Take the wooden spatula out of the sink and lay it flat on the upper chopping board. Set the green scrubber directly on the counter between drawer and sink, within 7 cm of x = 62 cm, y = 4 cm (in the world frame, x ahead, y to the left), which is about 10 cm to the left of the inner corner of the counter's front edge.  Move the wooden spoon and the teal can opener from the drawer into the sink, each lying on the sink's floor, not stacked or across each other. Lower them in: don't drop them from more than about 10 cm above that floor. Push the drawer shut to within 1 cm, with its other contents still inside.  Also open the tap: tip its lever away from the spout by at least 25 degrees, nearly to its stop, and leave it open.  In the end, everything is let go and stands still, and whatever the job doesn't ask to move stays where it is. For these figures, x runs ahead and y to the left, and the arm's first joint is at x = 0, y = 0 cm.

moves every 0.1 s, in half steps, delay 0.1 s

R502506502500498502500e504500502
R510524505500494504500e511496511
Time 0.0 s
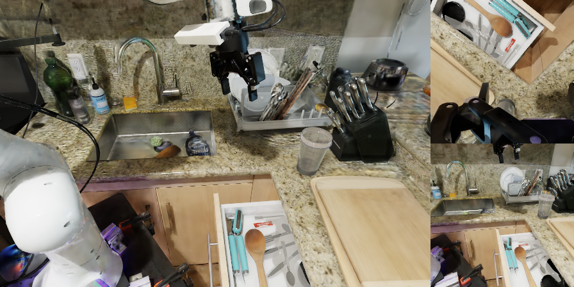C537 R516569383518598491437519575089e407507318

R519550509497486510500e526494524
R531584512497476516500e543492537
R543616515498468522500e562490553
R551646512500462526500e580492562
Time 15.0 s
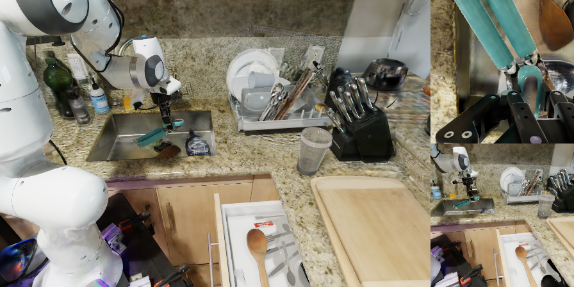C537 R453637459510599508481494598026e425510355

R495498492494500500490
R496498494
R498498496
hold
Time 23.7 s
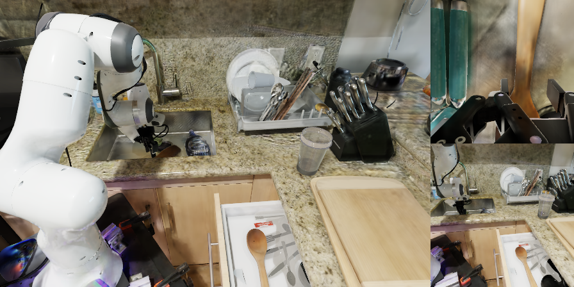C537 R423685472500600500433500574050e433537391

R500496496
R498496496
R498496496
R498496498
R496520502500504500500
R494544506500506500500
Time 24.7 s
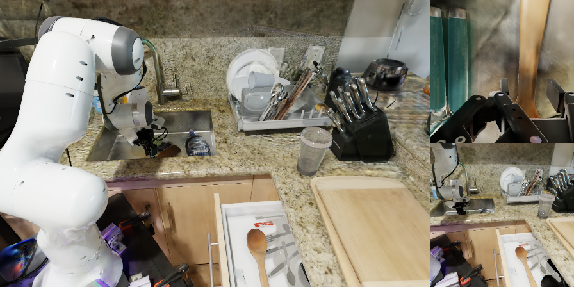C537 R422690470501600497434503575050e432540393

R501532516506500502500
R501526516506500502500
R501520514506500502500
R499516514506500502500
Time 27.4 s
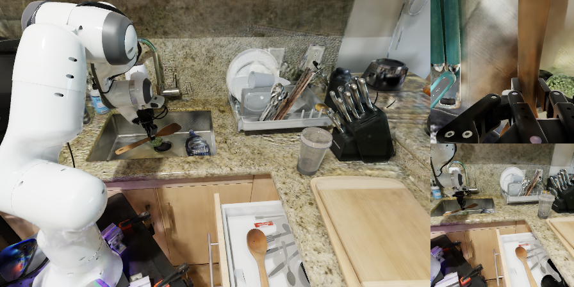C537 R425662482502600503436500577025e431529383

R532352474494496506490
R520398471494496506490
R508440473494496506490
R496476474493496508490
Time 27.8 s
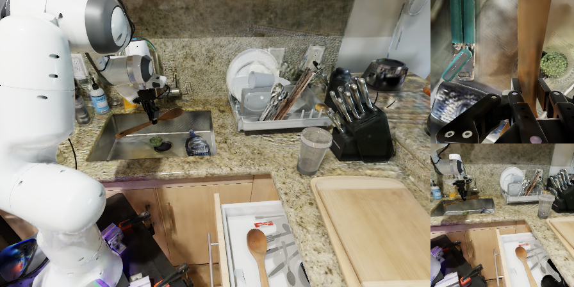C537 R430645482503600503436500577025e430523376

R488496475493496508490
R488498475493496508490
R490498477493496508490
R493496481496498506490
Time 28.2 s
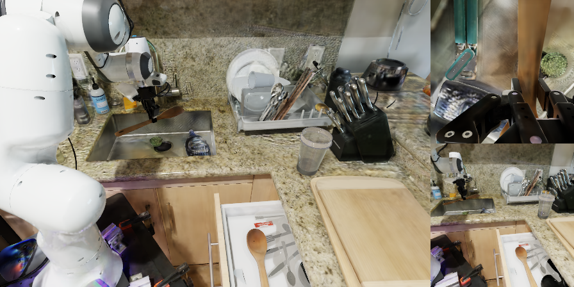C537 R429644481502600501435500576025e430522375

R497496486
R499494490
R501494492
R500494496
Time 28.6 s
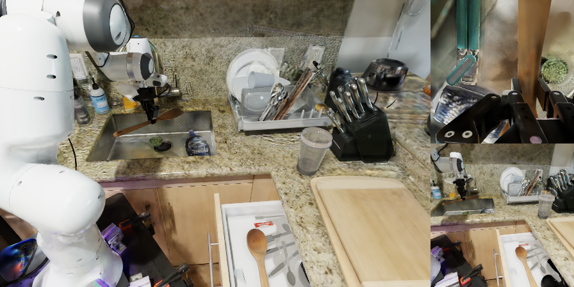C537 R429644479500600500435500576025e431521374

R500496498
hold
hold
hold
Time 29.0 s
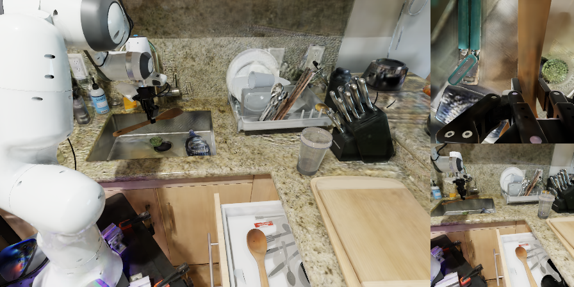C537 R429643479500600500435500576025e430521373

hold
R523500484500494500490
R547498463500486500490
R562496453500484500490
R572494443502480500490
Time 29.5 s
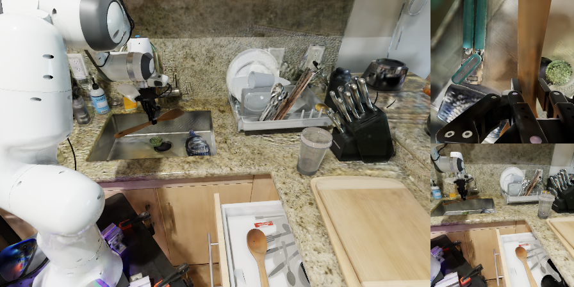C537 R434643475500600498431501573025e431519371

R575492441502480500490
R573492441504478500490
R573494441506478500490
R573494441506478498490
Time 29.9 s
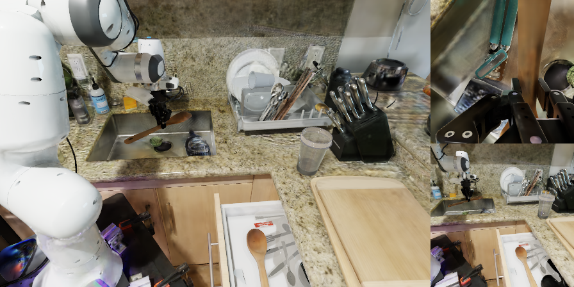C537 R445643466499600497424501565025e432516366

R573494441506478498490
R573494441506480498490
R574492443506480498490
R574492443506480498490
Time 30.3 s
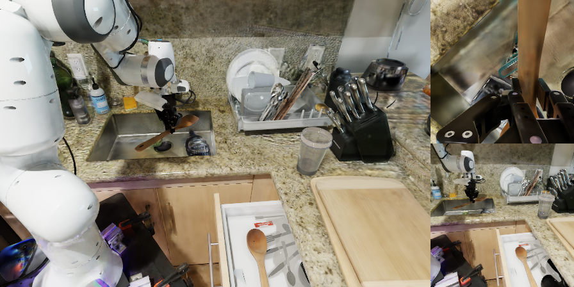C537 R456642456499600497418501557025e433513360

R576492444506480498490
R576492444508480499490
R574492445508480497490
R574492443506480496490
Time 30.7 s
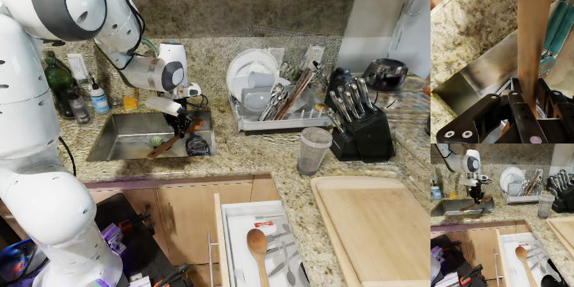C537 R467641446498600497413500549025e433511354

R574492443506478496490
R574492443506478496490
R574492443506478496490
R576492444506478496490
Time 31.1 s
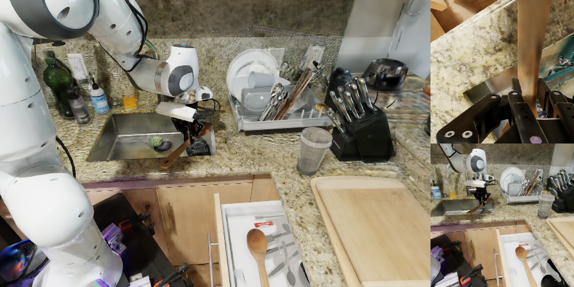C537 R476641437499600497409500541025e432510350

R574492443506478498490
R574492443506478498490
R576492444506478496490
R574492443506476496490
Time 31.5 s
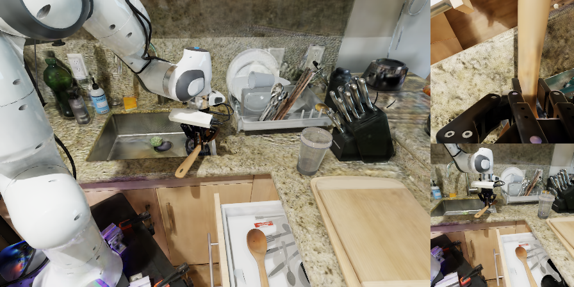C537 R488640426498600497404499530025e432509346

R575492441506478496490
R575492441506478496490
R575492441506480496490
R575494439506484494490
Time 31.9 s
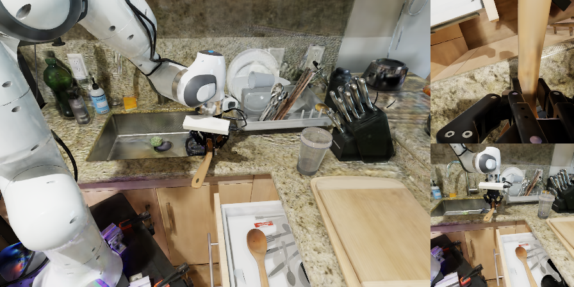C537 R498640415498600497402498519025e433508343

R575494439506488494490
R573494439504490494490
R573492437504490494490
R573492435504490494490
